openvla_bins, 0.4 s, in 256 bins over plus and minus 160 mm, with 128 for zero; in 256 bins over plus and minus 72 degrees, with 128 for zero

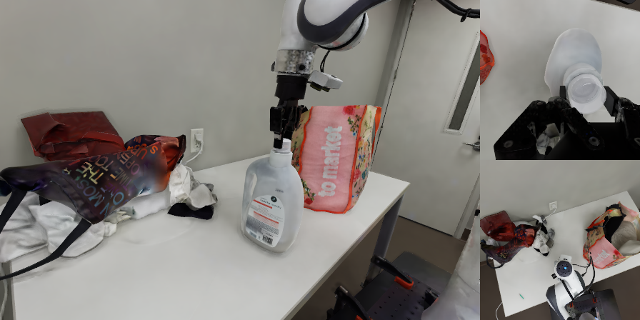R 112 -45 609, -9 95 31, -57 21 -80, 51. Camera 440, 7 -95 -32

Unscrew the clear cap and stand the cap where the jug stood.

128 129 128 128 128 128 200
